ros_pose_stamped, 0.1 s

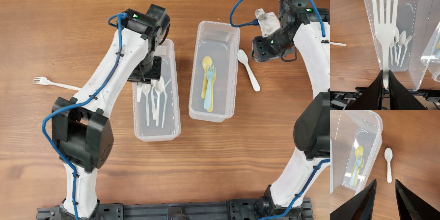R 442 -262 135, 20 10 -98, 25 -97 -5, 38. L 361 92 147, -3 8 -100, -10 -99 -8, 10. Camera 39 55 899, 30 -4 -95, -4 -100 3
right_pose: {position: {x: 0.4424, y: -0.2622, z: 0.1353}, orientation: {x: -0.986, y: -0.122, z: -0.104, w: 0.039}}
right_gripper: {position: 0.0379}
left_pose: {position: {x: 0.3611, y: 0.0920, z: 0.1473}, orientation: {x: -0.998, y: 0.048, z: 0.019, w: 0.041}}
left_gripper: {position: 0.0103}

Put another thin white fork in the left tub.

right_pose: {position: {x: 0.4353, y: -0.2759, z: 0.0752}, orientation: {x: -0.983, y: -0.154, z: -0.094, w: 0.036}}
right_gripper: {position: 0.0385}
left_pose: {position: {x: 0.3641, y: 0.0634, z: 0.1520}, orientation: {x: -0.998, y: 0.042, z: 0.005, w: 0.045}}
left_gripper: {position: 0.0000}
